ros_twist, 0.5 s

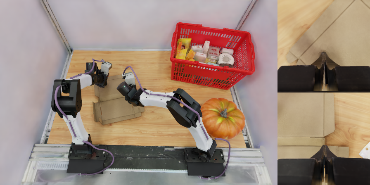R 353 99 48, 75 19 -64, 25 -97 0, 1. L 437 263 26, 55 -33 -77, -51 -86 0, 0. Camera -164 17 952, 50 3 -87, 3 -100 -2

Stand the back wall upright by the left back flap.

right_twist: {linear: {x: 0.000, y: 0.000, z: 0.000}, angular: {x: 0.00, y: 0.00, z: 0.00}}
right_gripper: {position: 0.000}
left_twist: {linear: {x: -0.100, y: -0.020, z: 0.098}, angular: {x: 0.01, y: 0.01, z: 0.01}}
left_gripper: {position: 0.028}
